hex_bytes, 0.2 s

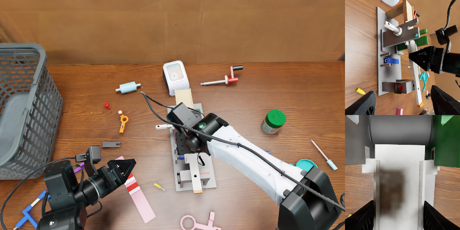R 52 734 293, -5 96 29, 99 2 10, 52. L -137 663 196, 63 45 63, 54 -84 5, 60. Camera 866, -1 88 48, 100 1 0

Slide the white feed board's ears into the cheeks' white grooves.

81B7FA803800800800931800800800800800800652
